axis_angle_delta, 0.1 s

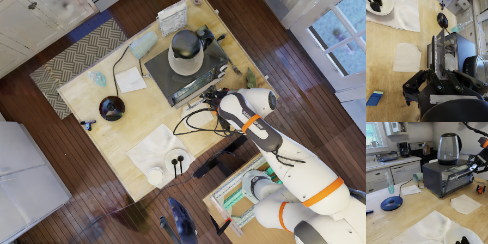R 547 -37 187, 49 39 -78, 86 -6 51, 27. Camera 493 142 1126, 3 -3 -100, -62 -78 1

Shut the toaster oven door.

position: 3.1 -0.1 1.1; rotation: 0.07 0.98 -0.19 2.6; gripper: 2.8
